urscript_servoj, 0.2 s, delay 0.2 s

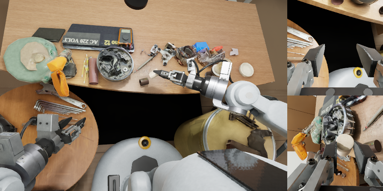R joints -47 37 -23 116 110 -14 12, 390 16 120, 42 78 -46, 8 -54 -84, 26. L joints 94 26 21 -130 -101 -40 5, 227 300 86, 57 -40 -72, -11 -90 42, 54. Camera 149 201 705, 25 -21 -95, -5 -98 20
servoj([-0.8206, 0.6399, -0.4004, 2.0197, 1.9202, -0.2388, 0.2159]) # right
rq_move(188) # right
servoj([1.6372, 0.4497, 0.3742, -2.2681, -1.7623, -0.6895, 0.0849]) # left
rq_move(116) # left

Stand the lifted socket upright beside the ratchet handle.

servoj([-0.8545, 0.7077, -0.3721, 1.9324, 2.0302, -0.2735, 0.0839]) # right
rq_move(219) # right
servoj([1.5421, 0.4818, 0.4258, -2.3221, -1.5832, -0.7418, 0.0715]) # left
rq_move(113) # left
